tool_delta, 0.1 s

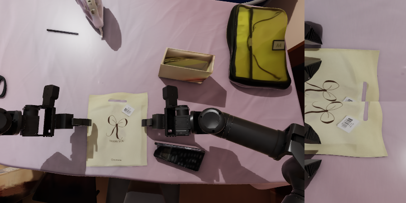R 8 843 41, -49 87 0, 87 49 0, 28. L -246 843 42, 48 87 1, 87 -48 0, 30. Camera 861, 3 99 16, 100 -3 0

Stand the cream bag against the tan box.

R501502502500500500501 L499498502501500500499
